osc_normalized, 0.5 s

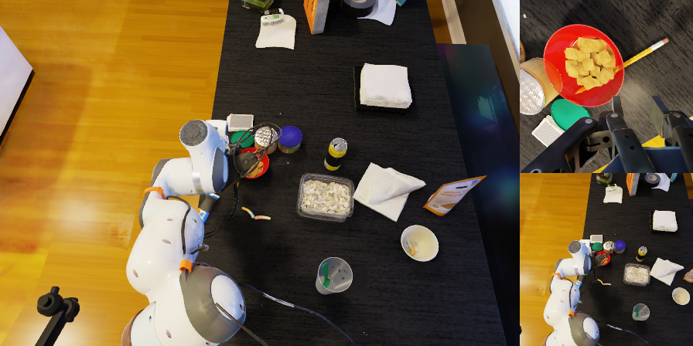R 660 381 127, 30 -8 -95, -79 54 -29, 31. Camera 170 128 1137, 43 13 -89, 29 -96 0

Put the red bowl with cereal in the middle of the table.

[0.021, 0.033, -0.013, -0.012, 0.011, 0.003, 0.29]
